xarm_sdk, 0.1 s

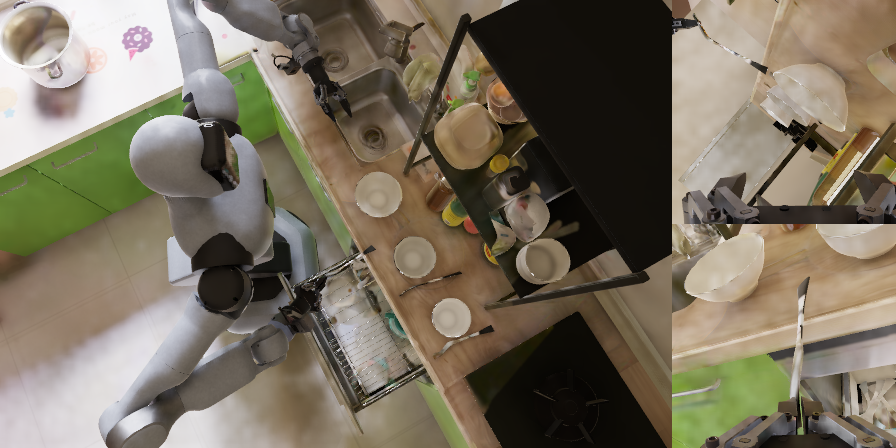R 215 -169 466, 56 58 -59, 40 -82 -42, 5. L 335 285 568, 37 -91 -21, 63 41 -66, 86. Camera 222 -351 1873, 3 23 -97, 99 -14 0
right.set_servo_cartesian([214.8, -169.4, 466.5, -144.8, -43.5, 0.3])
right.set_gripper_position(47)
left.set_servo_cartesian([334.8, 285.2, 567.7, -107.6, 46.6, -170.7])
left.set_gripper_position(809)

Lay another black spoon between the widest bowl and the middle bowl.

right.set_servo_cartesian([235.6, -152.1, 471.6, -143.9, -44.5, 0.2])
right.set_gripper_position(0)
left.set_servo_cartesian([334.8, 285.2, 567.7, -107.6, 46.7, -170.7])
left.set_gripper_position(815)
